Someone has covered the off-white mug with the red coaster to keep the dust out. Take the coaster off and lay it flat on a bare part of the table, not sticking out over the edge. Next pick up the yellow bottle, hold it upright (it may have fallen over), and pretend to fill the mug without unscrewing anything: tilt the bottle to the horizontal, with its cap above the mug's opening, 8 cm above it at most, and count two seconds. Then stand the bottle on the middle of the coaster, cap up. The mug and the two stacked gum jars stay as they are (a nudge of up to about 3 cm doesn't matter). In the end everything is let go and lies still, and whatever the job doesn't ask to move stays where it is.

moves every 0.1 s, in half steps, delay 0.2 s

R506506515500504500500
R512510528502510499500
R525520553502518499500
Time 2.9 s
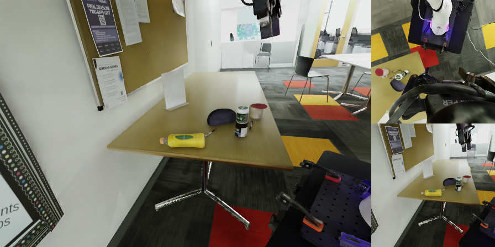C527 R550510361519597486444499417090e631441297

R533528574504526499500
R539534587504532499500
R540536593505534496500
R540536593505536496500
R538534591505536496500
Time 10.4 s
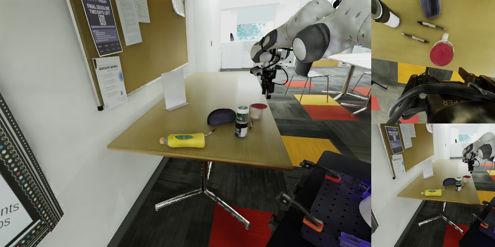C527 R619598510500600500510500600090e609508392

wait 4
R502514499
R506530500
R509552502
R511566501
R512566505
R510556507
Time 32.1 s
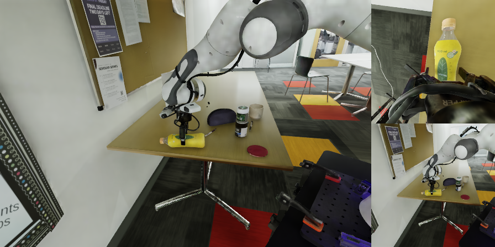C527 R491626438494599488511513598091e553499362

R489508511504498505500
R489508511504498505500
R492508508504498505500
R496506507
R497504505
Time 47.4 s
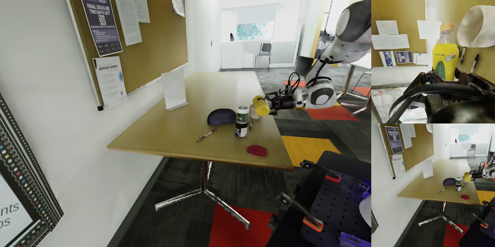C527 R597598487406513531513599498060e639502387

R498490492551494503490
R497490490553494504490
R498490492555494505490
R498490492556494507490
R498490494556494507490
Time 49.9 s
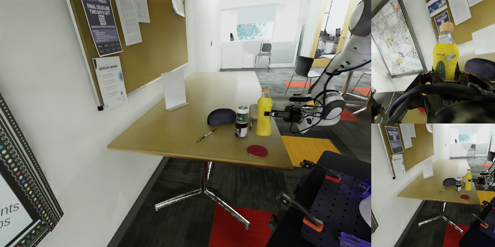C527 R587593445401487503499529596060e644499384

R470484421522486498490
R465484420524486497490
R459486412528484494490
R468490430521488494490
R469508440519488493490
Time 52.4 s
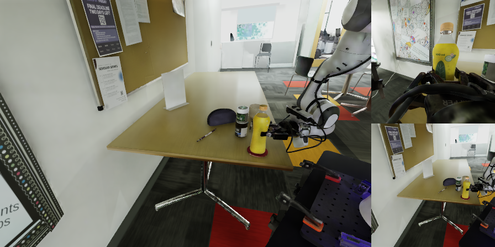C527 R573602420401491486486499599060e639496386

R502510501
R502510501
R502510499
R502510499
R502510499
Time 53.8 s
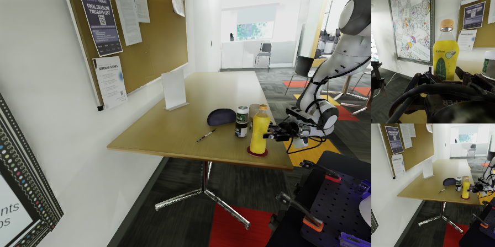C527 R574604420401492485485501599088e638498386

R499490502
R498490501
R498490499
R498490499
R498490499
R497492497
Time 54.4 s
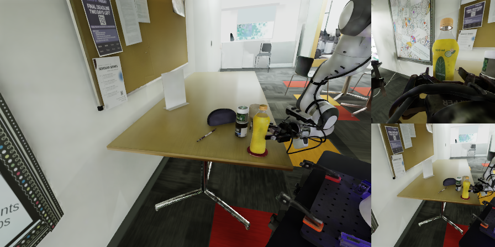C527 R574604420401492485485500599090e638498386

R499494496
R509494495
R522492498
R551482503
R577474508
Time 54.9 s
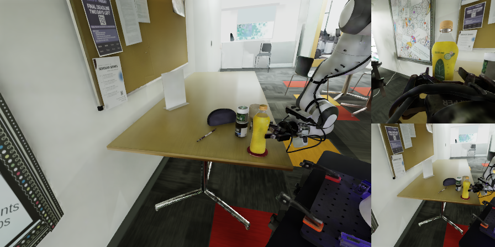C527 R574603420402492485485500599090e639497386

R575472508
R586456511
R593444514495500505500
R591436514495498505500
R587430515495498504500
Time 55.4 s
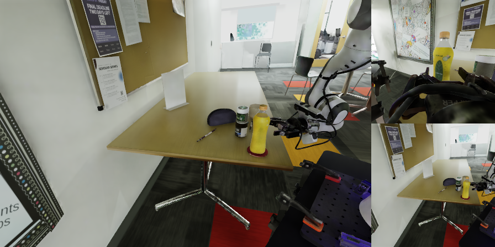C527 R586598421401494486486498599090e642493383

R567442510495498504500
R548454508495498504500
R528472503495498505500
R516484500495498505500
R510492497495496505500
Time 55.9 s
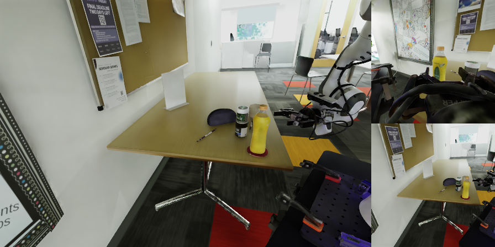C527 R597589424401494487487499599090e646489380

R510492497495498505500
R510494499495498505500
R510494499495498505500
R510496499
R509500502
R507504502
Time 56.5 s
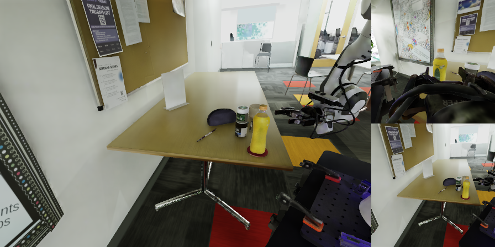C527 R597587423401492486486500599090e646489380

R503506503
R501506502
R501504502
hold
hold
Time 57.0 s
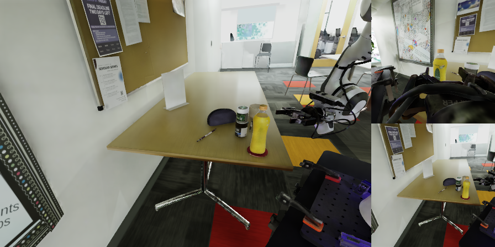C527 R598588423401491486486500599090e646490380

hold
hold
hold
hold
hold
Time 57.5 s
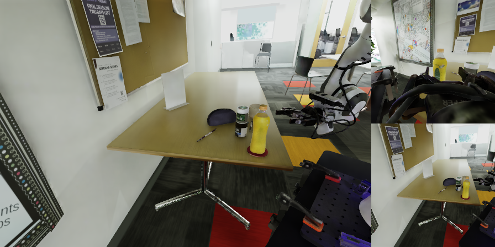C527 R598588424401491486485500599090e646490380

hold
hold
hold
hold
hold
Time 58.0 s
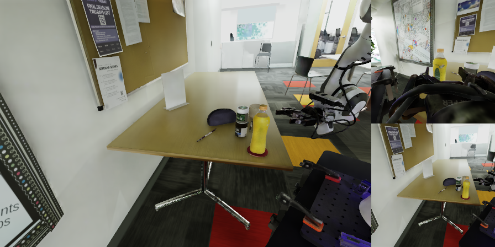C527 R598588424401491486485500599090e646490380

hold
hold
hold
hold
hold
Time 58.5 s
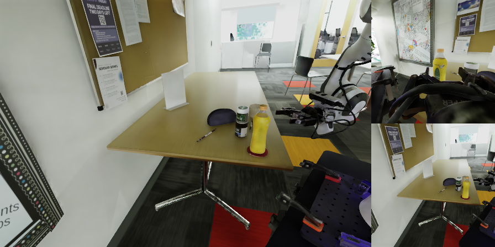C527 R598588424401491486485500599090e646490380

done
